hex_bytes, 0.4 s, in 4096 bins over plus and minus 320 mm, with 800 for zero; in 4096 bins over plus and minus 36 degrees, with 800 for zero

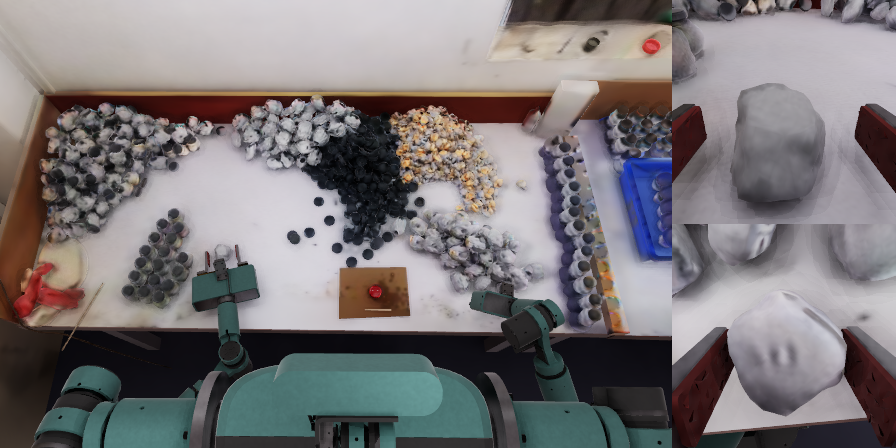R 357 1130 271, -8 96 28, 96 15 -22, 45. L -305 1143 413, -22 30 93, 97 1 23, 68. Camera 1166, -1 92 40, 100 1 0

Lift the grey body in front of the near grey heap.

80380C775800800800FFF8608057D280080080035C
